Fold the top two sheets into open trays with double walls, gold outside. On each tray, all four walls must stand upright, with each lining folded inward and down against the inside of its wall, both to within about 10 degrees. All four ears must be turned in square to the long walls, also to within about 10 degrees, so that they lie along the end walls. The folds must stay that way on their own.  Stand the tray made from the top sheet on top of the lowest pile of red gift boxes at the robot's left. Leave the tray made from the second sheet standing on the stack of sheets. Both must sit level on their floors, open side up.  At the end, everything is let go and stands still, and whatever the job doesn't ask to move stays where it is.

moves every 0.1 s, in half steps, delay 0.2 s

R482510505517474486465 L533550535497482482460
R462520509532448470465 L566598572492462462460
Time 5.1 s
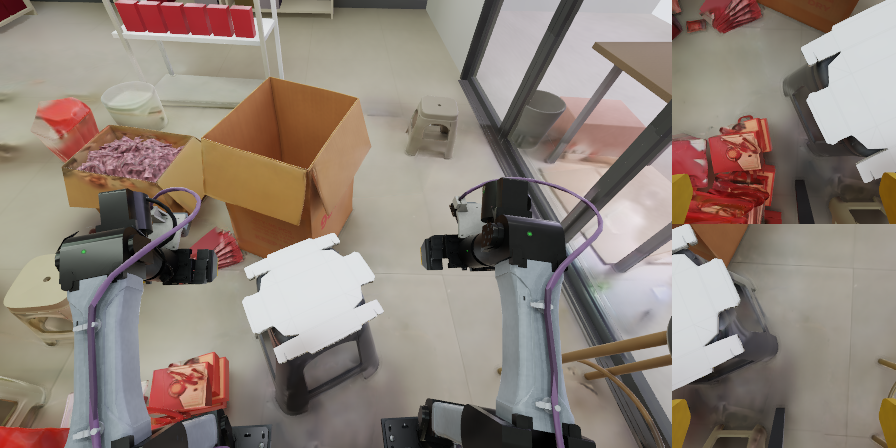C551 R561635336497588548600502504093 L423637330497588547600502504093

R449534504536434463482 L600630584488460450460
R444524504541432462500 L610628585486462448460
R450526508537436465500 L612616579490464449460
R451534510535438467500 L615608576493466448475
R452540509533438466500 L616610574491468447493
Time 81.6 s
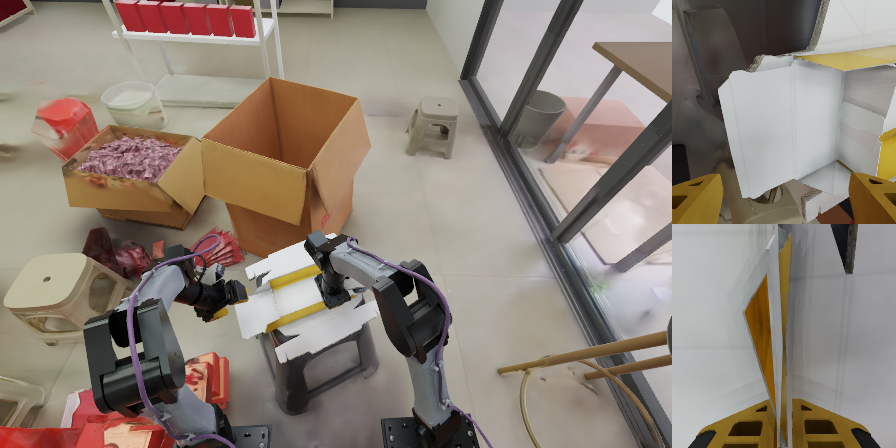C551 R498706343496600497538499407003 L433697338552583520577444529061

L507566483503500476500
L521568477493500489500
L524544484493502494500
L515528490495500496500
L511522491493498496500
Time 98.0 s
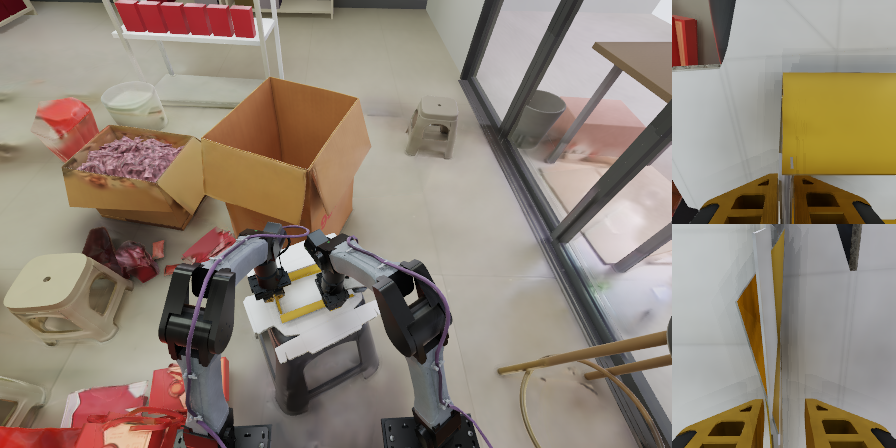C551 R498705343496600497538498407042 L458706348502600495592500539003

R500394494 L498508491
R496370499505500506500 L498508491
R496368501508498509500 L499506489
R499382498506496508500 L498506487496500501498
R530396503508488507460 L497490482
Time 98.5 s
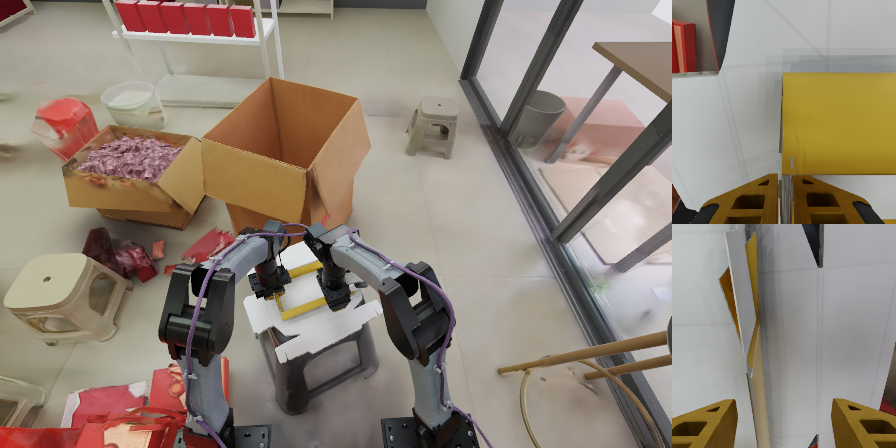C551 R498693343497600496538497407044 L458706348502600496592500539003

R558402515513480506460 L497472482
R574432526523448501478 L517486493491512502498
R571458534531420495500 L537502503487524502498
R560480522531402493500 L550502521489528503498
R547490524531396493500 L557512527489532503498
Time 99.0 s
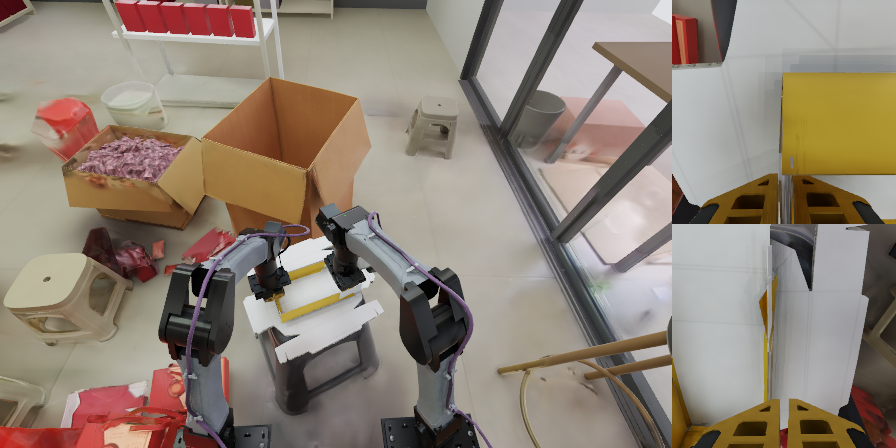C551 R509682345499600500552500414000 L459705348501600494593501537003

R541486531533396495500 L551510524489530503498
R540478539536398498500 L546502528493526502498
R540476539538398499500 L529510515495518503498
R538476541538396499500 L513522500493512502498
R532478539537394501500 L500528485491508503498
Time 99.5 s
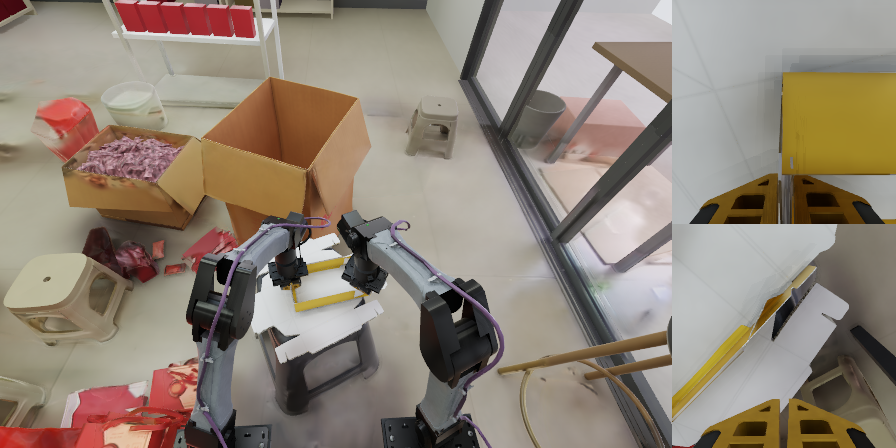C551 R521685343503600506591500458000 L470706357501600495597500523003

R526478539539394503500 L496530486491506503498
R527480542539404503500 L496526484491506503498
R528478546540414506500 L496524484493506504498
R509516534525448507500 L495508496498504501498
R490552520512478508500 L492494506500500500498
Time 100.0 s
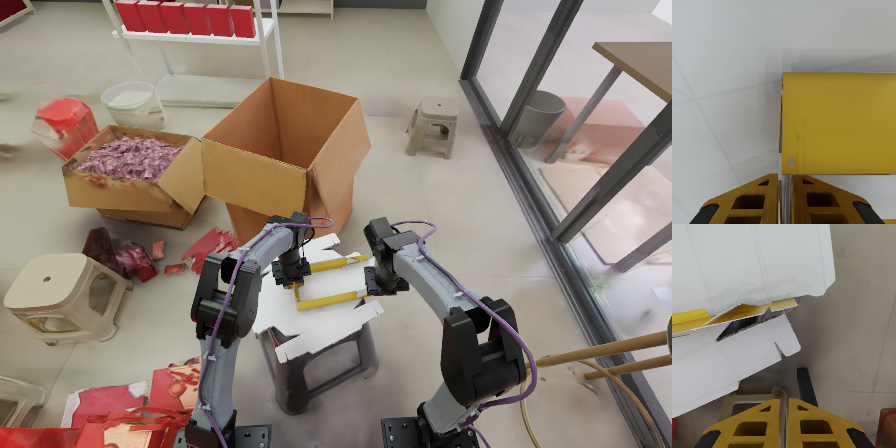C551 R534688343502599515599497511000 L471707356501600494598501522003

R473544519509490511500 L494492507
R471522527511494512500 L496494505
R468498536515494513500 L498494506
R471490535517494513500 L498494506
R472490531515494513500 L498494506
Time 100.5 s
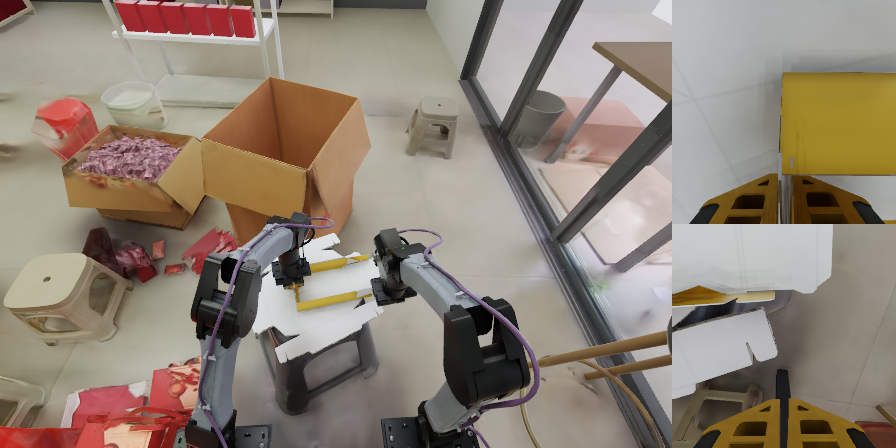C551 R537695341502599513598495518000 L471707356501600493598501522003

R472490531515496513500 L499494504
R474492526513496512500 L498496501
R479492521510496509500 L495500496
R488494513507498506500 L495502494
R494496507 L495502496
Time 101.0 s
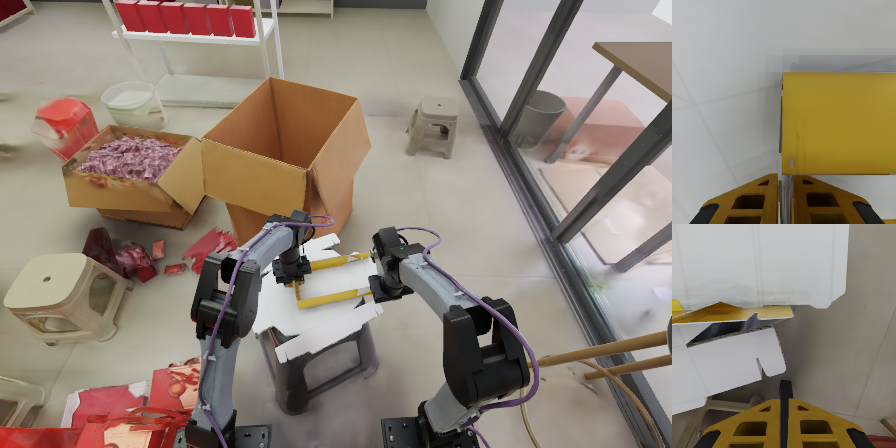C551 R534695344498598518598498520000 L471706357501600495598500522003

R497496503 L497502497
L499504498
L500504500
L500504500
hold
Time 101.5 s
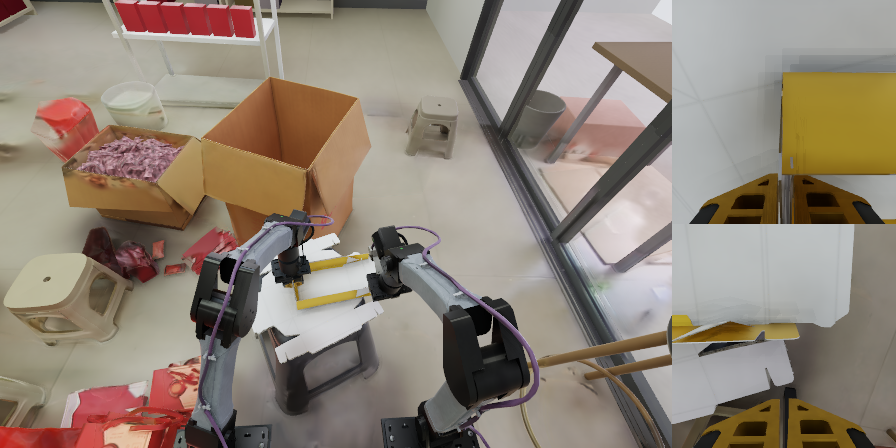C551 R533695345496598520598499520000 L470706357501600494598501521003

hold
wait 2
R501494544498502499500
R499490587496504499500
R491502627500504500500
R488524630502504501500
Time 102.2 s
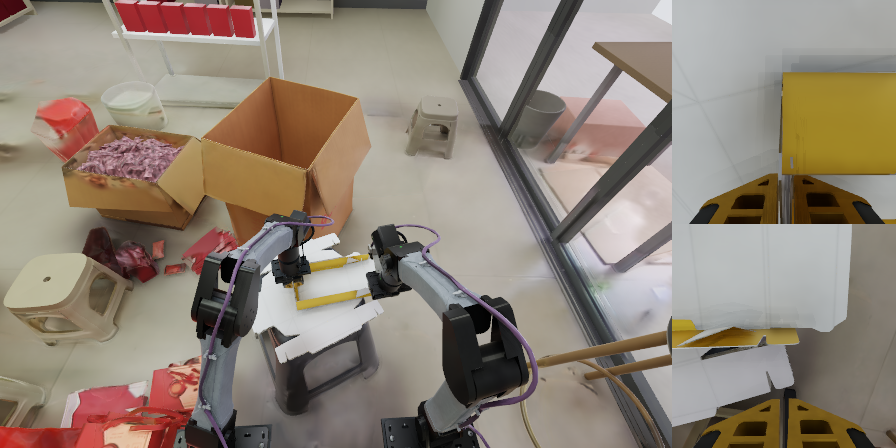C551 R531693352496598522598499520000 L470706357501600493598501521003

R498568583500504500500
R503596547
R511602514
R513598500496504501500
R517572486490504499500
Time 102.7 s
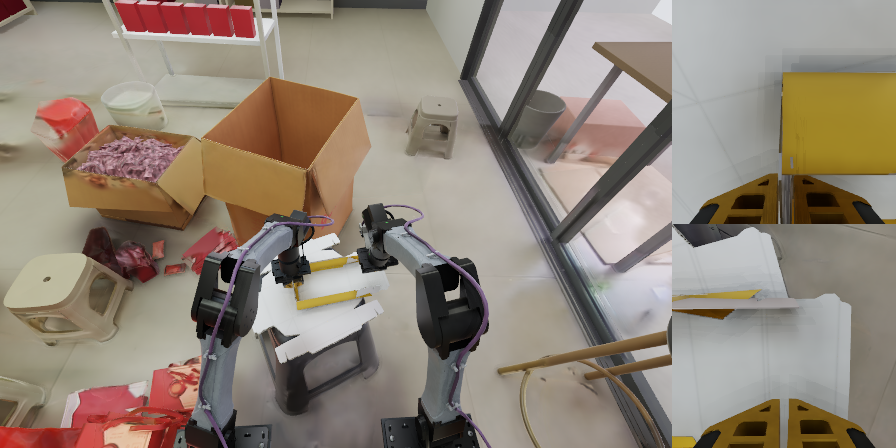C551 R528702368496597523598499520000 L470706357501600493598501521003

R517546478486504498500
R516464480492504500500
R517396478498504501500
R512368452
R509354428506504502500
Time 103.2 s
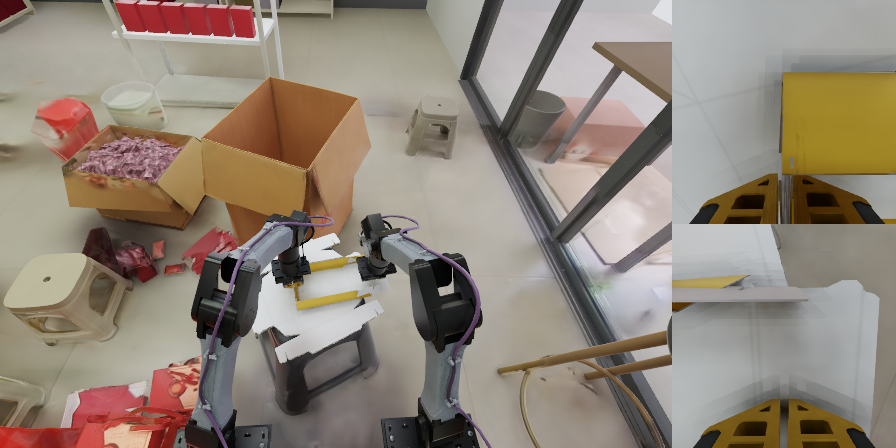C551 R529707366497598518598499520000 L470706357500600493598501521003

R513398406510504501500
R520454391508504500500
R522518398
R521544423501506498500
R512572466501506498500
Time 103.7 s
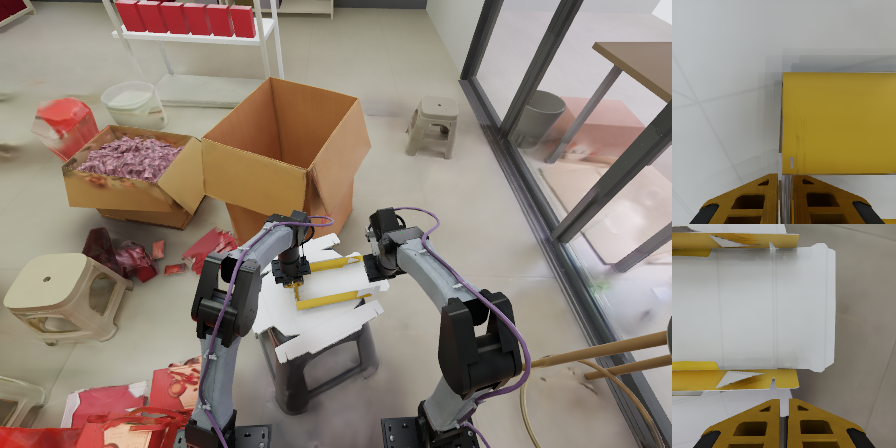C551 R531688350495596526598500521000 L470706357500600493598501521003

R505590491499506498500
R509582511499506498500
R516580515497506497500
R516550530498506499500
R509522547
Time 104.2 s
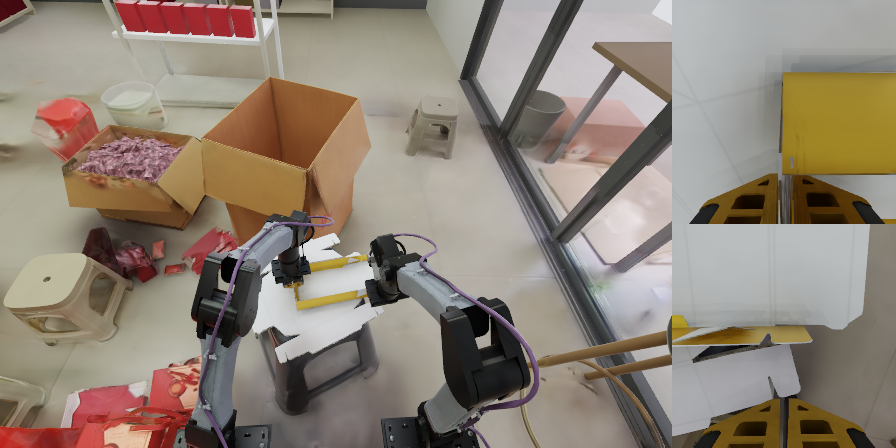C551 R532702344496598521598500521000 L470706357500600493598501521003

R505508560498506499500
R498500570497506497500
R484502566495506496500
R475504557492506493500
R468504543492508493500
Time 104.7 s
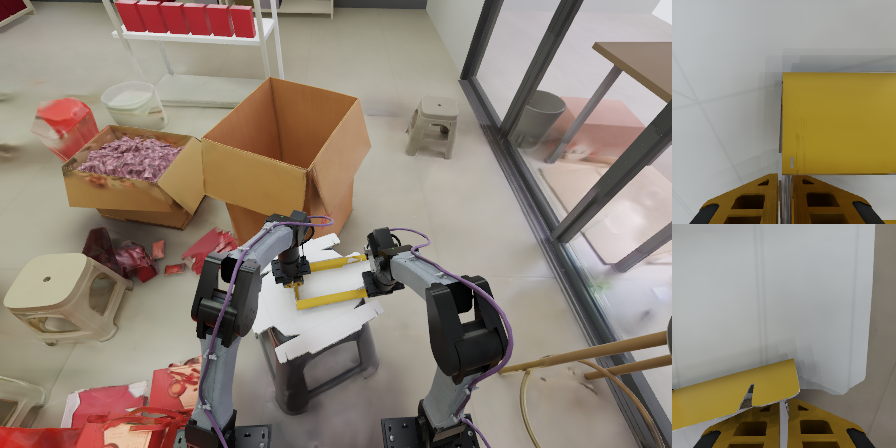C551 R530704357496597523598500520000 L470706357501600493598501522003

R461502532492508493500
R466504515493508494500
R473506507494508492500
R486516492492506493500
R491526483491502495500
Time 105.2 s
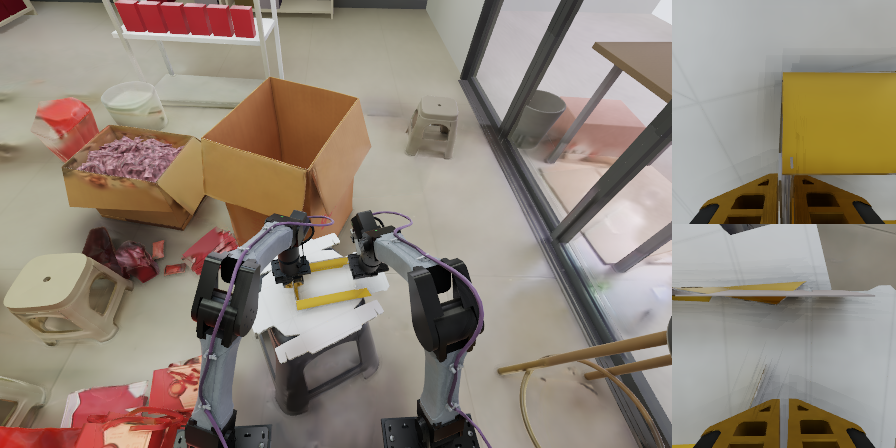C551 R520702366494597524598501521000 L470706357501600493598501522003

R503526482491502495500
R509526484491504495500
R511526483489504495500
R511526483489504495500
R511526483489504495500
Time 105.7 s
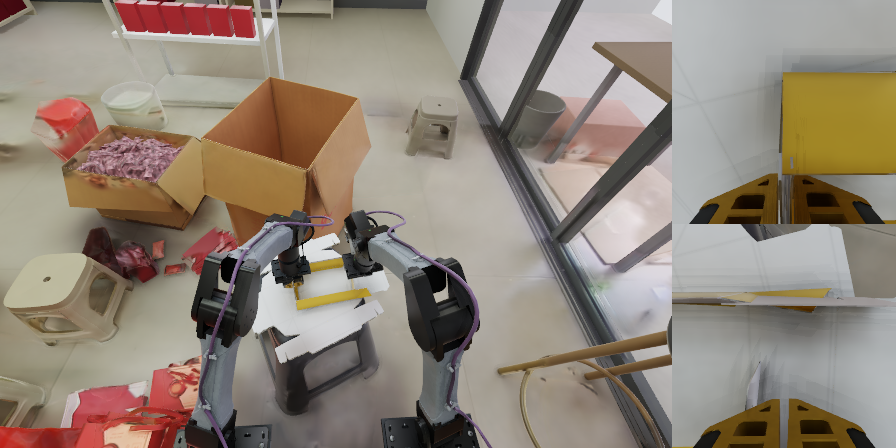C551 R518702366493597524598501522000 L470706357501600493598501522003

R511526483489506495500
R511526484491504495500
R510520486491504495500
R508514488493502496500
R506506493
R505500497
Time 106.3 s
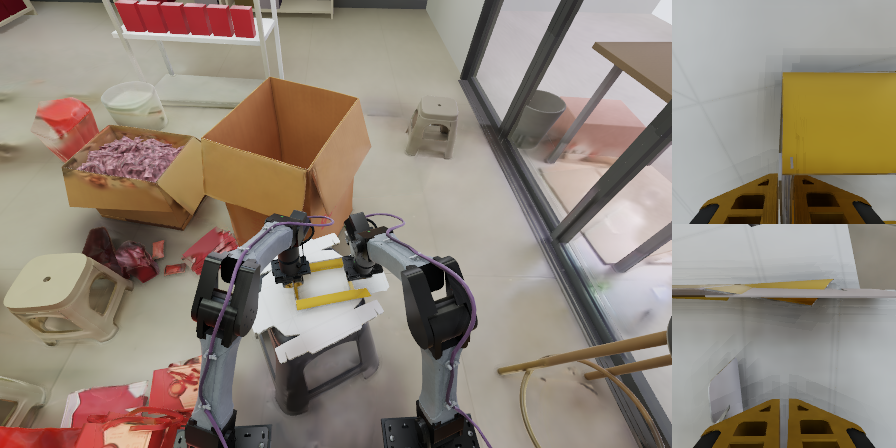C551 R518705364495598520598501521000 L470706357500600493598501521003

R504496501
R503496503
R503496503
R501496502
R501496502
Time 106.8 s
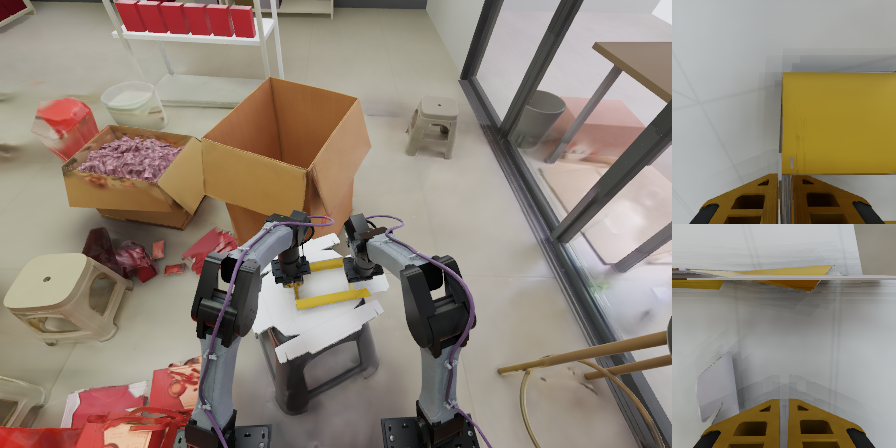C551 R519705364496598519598500520000 L470706357500600493598501521003

R501496502
R499496502
R499496502
R499496502
R499496502
R499496502
hold
R499496502
hold
R521498521505498504500
R542500540508494507500
R554528535507496506500
R557558525502498507500
R530564513498496506500
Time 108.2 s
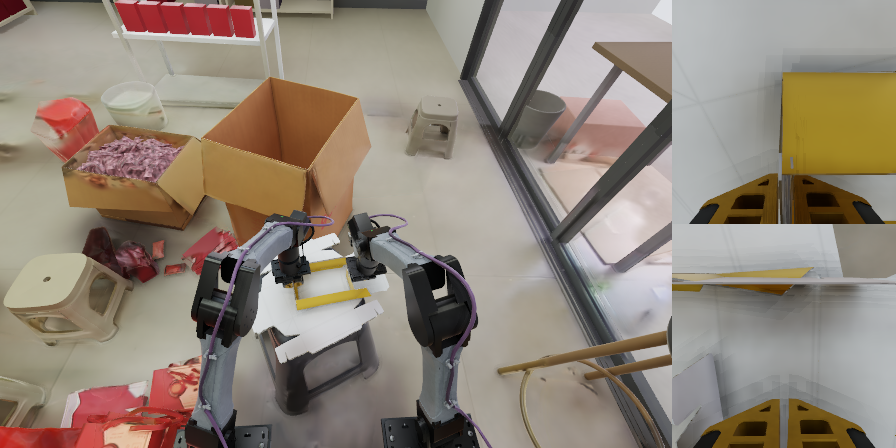C551 R525705366497598520598499519000 L470706357500600493598501521003

R507558504496494505500
R495534496494494507500
R494520486492496506500
R488456486492496506500
R482394484492496506500
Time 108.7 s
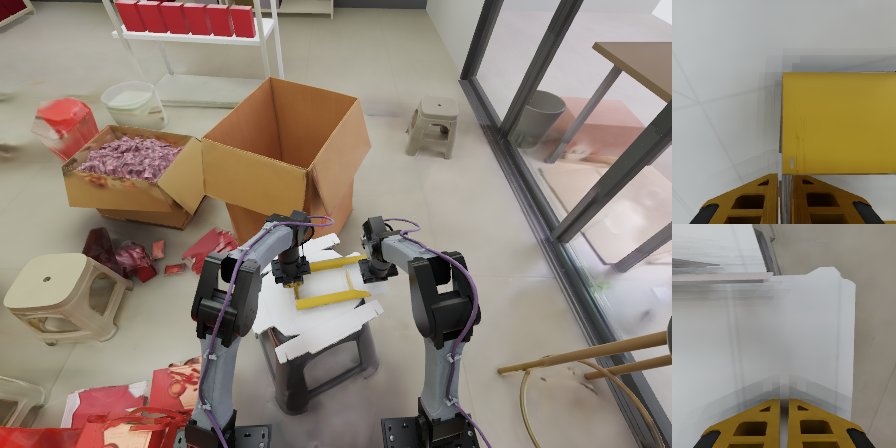C551 R531712366499598518598498518000 L470706357500600493598501521003

R469380514489496503500
R457382548489496503500
R459424594496496505500
R471490617496496507500
R488550597496498507500
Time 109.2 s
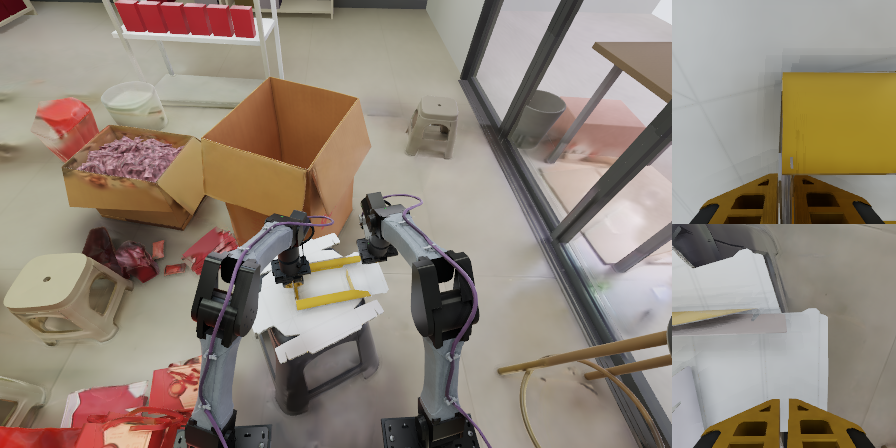C551 R526689379497597523598498519000 L470706357500600493598501521003

R489566578506498508500
R497550532508498509500
R493528517512496510500
R488544498505496506500
R483546493499496502500
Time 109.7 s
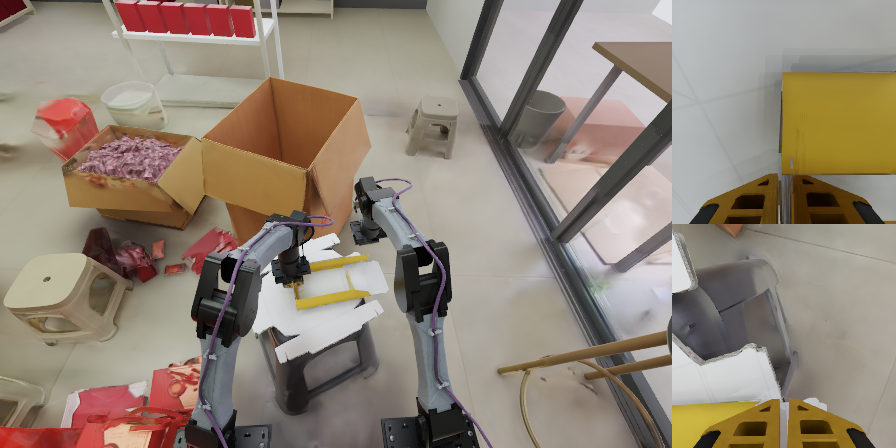C551 R525701389498598520598498518000 L470706357500600493598501521003

R479520506505496504500
R483504514507498506500
R483504514507498506500
R484504512507498506500
R484502512507496506500
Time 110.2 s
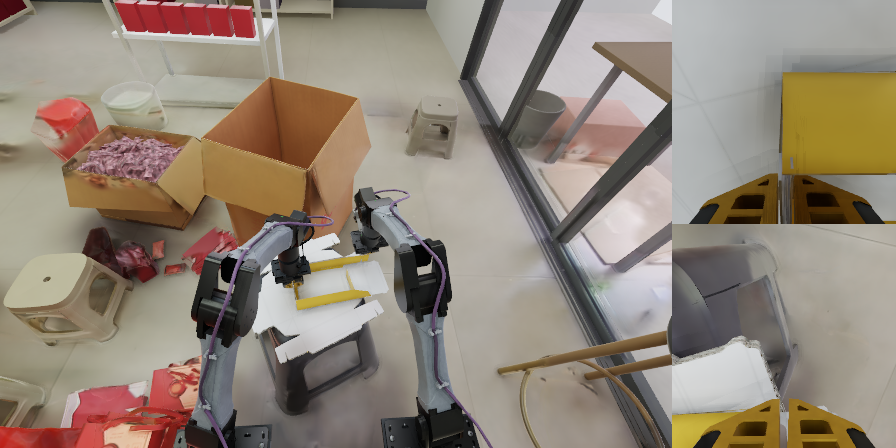C551 R526706387499599517598498519000 L470706357500600493598501521003

R484504512507496506500
R485500510505498506500
R488500507
R491500503
R494500500
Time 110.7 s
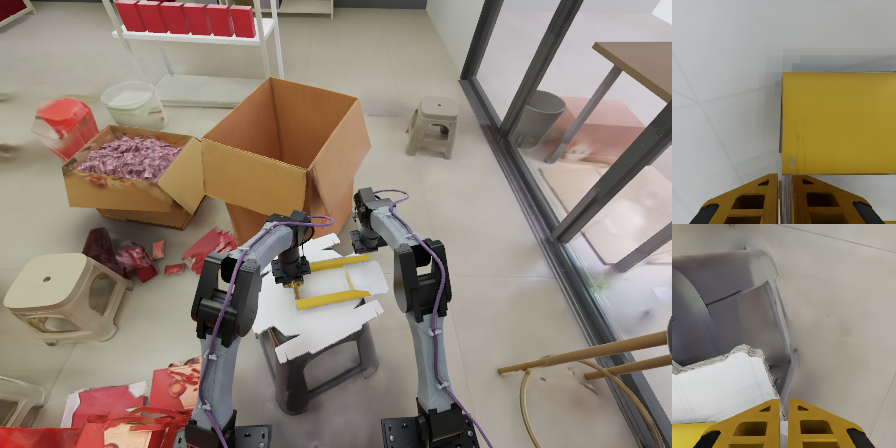C551 R525706388498598519598498519000 L470706357500600493598501521003

hold
hold
hold
hold
hold
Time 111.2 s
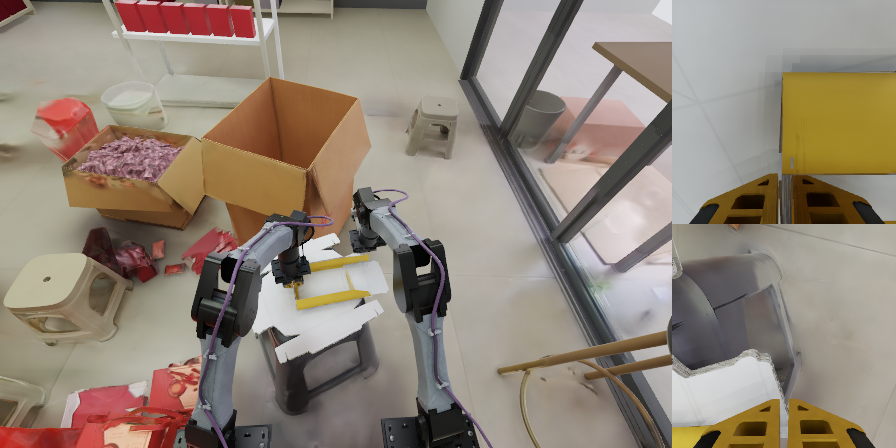C551 R524706389497598520598499519000 L470706357500600493598501521003

R500486494506500500500
R500470487512500502500
R500462465514502502500
R499444456518502503500
R493444448516504503500
R488452455514504502500
